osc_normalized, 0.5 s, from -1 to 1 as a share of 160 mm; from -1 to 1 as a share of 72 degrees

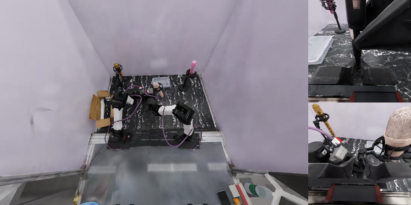R 369 50 182, 98 18 -1, 18 -98 2, 39. L 378 35 78, 1 -100 1, -100 -1 -1, 13. Camera -197 -22 977, 50 2 -87, 1 -100 -2

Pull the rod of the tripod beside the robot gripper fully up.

[0.002, -0.003, -0.007, -0.003, 0.003, 0.001, 0.10, 0.000, 0.000, 0.000, 0.000, 0.000, 0.000, 1.00]
